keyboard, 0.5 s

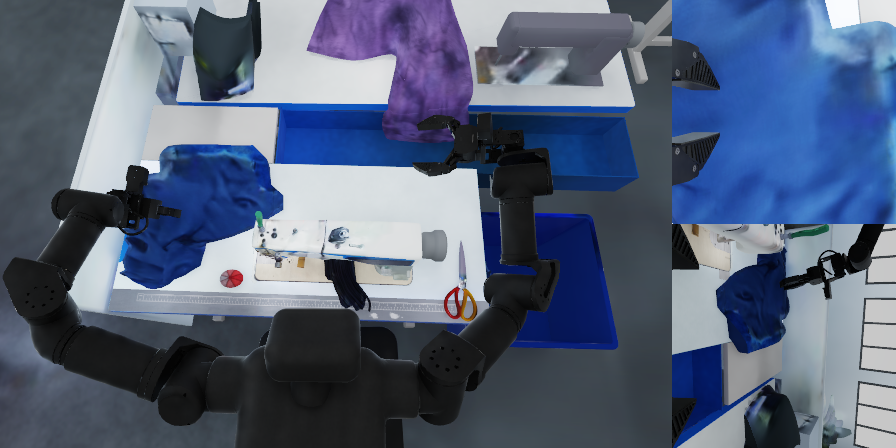R 188 895 516, -92 36 17, 16 -6 99, 108. L -546 1126 415, 5 97 26, 99 -1 -16, 41. Camera 1209, -1 95 31, 100 1 0

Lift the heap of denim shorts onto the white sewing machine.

L> d1 f8 q1 x1
